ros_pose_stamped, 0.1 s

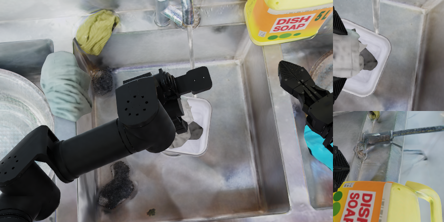R 473 -310 395, 87 40 -29, 42 -91 0, 0. L 436 -71 244, 8 -22 -97, -99 -16 -5, 64. Camera 155 -10 1229, 28 -3 -96, -10 -100 0
right_pose: {position: {x: 0.4726, y: -0.3097, z: 0.3948}, orientation: {x: -0.785, y: -0.174, z: -0.580, w: 0.129}}
right_gripper: {position: 0.0000}
left_pose: {position: {x: 0.4357, y: -0.0706, z: 0.2442}, orientation: {x: 0.753, y: -0.647, z: 0.105, w: 0.058}}
left_gripper: {position: 0.0636}

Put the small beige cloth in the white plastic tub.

right_pose: {position: {x: 0.4727, y: -0.3098, z: 0.3949}, orientation: {x: -0.785, y: -0.174, z: -0.580, w: 0.129}}
left_pose: {position: {x: 0.4362, y: -0.0812, z: 0.2224}, orientation: {x: 0.762, y: -0.637, z: 0.104, w: 0.062}}
left_gripper: {position: 0.0598}
